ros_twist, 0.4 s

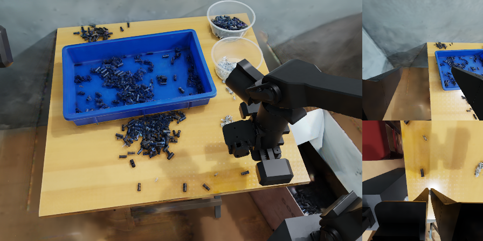R 195 -206 56, -1 0 -100, 100 -4 -1, 2. L 351 309 296, 79 -1 -62, -1 -100 0, 85. Camera -118 15 696, 56 -9 -83, -15 -99 1

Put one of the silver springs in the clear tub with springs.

right_twist: {linear: {x: 0.141, y: -0.012, z: 0.058}, angular: {x: 0.07, y: -0.12, z: -0.60}}
right_gripper: {position: 0.000}
left_twist: {linear: {x: 0.000, y: 0.000, z: 0.000}, angular: {x: 0.00, y: 0.00, z: 0.00}}
left_gripper: {position: 0.085}
